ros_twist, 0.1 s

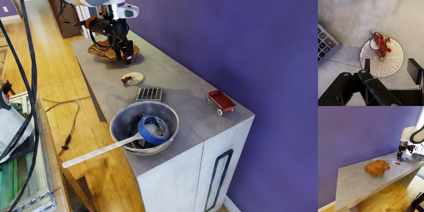R 440 164 105, 0 0 -100, -20 98 0, 60. Camera 191 -528 439, 39 67 -64, 84 -55 -6

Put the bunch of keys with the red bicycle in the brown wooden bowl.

twist: {linear: {x: 0.005, y: 0.011, z: -0.116}, angular: {x: -0.22, y: -0.03, z: 0.04}}
gripper: {position: 0.060}
